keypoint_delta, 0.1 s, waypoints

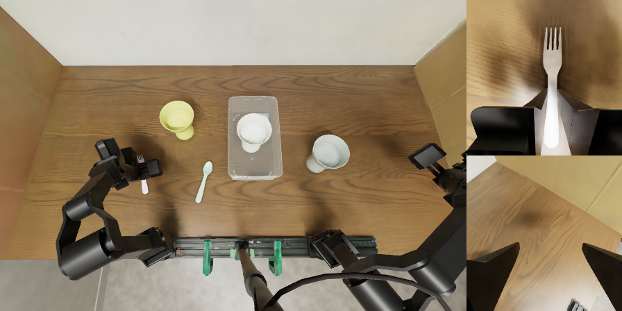R 549 543 130, 50 79 35, 58 -1 -81, 84. L -340 771 191, -6 97 24, 97 0 26, 10. Camera 788, 0 95 32, 100 0 0

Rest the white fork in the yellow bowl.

R499501500498500504502500497 L510450501490500495510500501
